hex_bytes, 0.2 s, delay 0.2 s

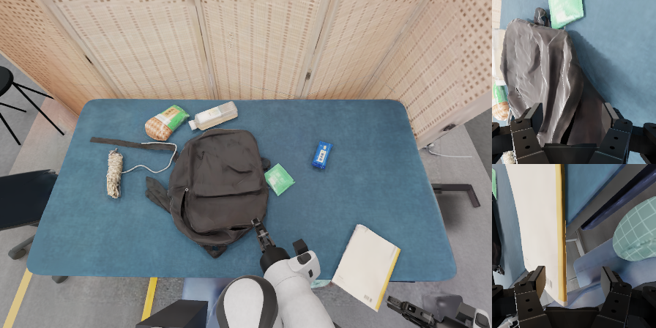R 427 755 -119, -69 57 45, 47 82 -33, 56. L 34 659 75, -27 67 69, 31 74 -60, 60. Camera 764, -1 91 40, 100 1 0

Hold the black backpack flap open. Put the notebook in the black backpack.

8057FD8038008008005757FD8058047FB8147F24B4
